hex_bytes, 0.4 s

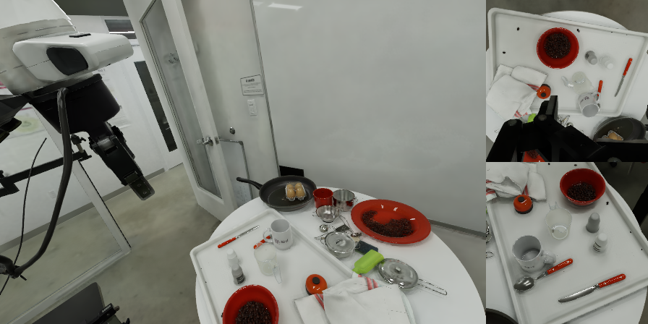R -197 121 283, 5 97 22, -59 -16 79, 88. Camera 666, -8 39 92, 98 21 0

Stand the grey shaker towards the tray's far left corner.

72E8D4D0685485770F147
